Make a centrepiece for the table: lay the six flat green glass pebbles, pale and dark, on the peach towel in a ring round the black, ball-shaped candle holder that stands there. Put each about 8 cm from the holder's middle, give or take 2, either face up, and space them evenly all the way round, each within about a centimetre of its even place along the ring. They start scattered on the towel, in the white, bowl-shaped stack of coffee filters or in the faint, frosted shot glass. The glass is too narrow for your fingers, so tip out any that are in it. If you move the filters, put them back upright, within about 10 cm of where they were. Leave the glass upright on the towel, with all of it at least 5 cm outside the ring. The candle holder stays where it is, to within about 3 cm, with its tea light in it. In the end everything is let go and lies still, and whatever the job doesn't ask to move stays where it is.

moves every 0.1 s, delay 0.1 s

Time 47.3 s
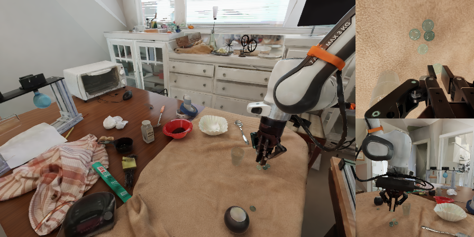C531 R572619360487597481536487407017e633465325

hold
hold
hold
hold
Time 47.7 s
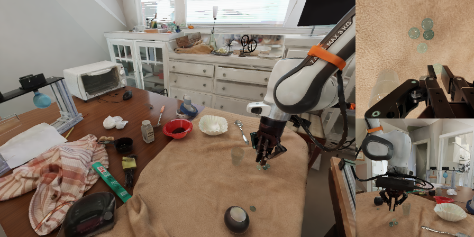C531 R572619360488597481536487408017e633465325

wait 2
R492501495501501500490
R484501489
R474501482502502499490
R465501478503503498490
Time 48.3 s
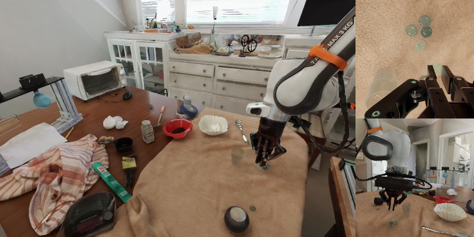C531 R570619357488597481535486407017e633465324

R459501478504504498490
R455502478505504499490
R454504479504504499490
R454506479504504499490
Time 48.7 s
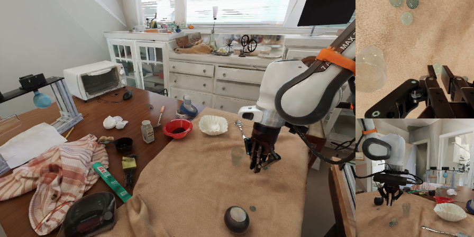C531 R560617349490598484531488406017e630465322

R453507480504504499490
R453508479504504499490
R452508478503504499490
R451508477503504499490
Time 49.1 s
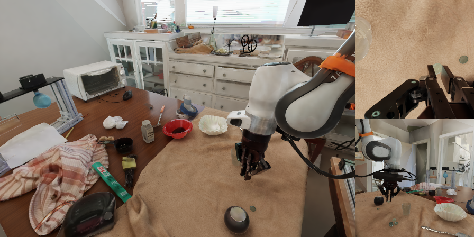C531 R549617342492599488528491404017e625467322

R451508477503505499490
R451508476502505499490
R452509475502504498490
R452510475502504498490
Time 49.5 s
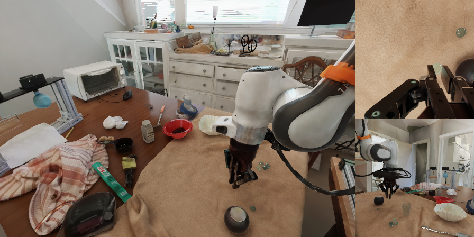C531 R537617334493599492523494403017e619469321

R454512475501504497490
R455514476501504497490
R466514484500503497490
R470519487501502497490
